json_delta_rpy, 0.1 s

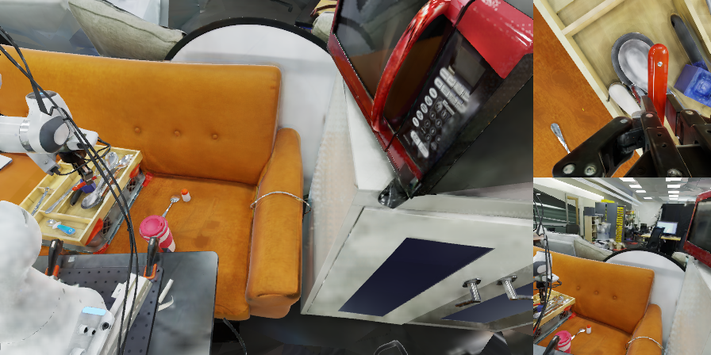R 498 215 281, -11 9 -99, 65 76 0, 16. Camera -125 -418 1092, 61 -2 -80, -3 -100 0

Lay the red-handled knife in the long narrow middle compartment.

{"arm": {"position": {"x": -3.1, "y": 24.3, "z": -1.0}, "rotation": {"roll": 0.3, "pitch": 0.3, "yaw": 4.8}, "grip": 0.01}}
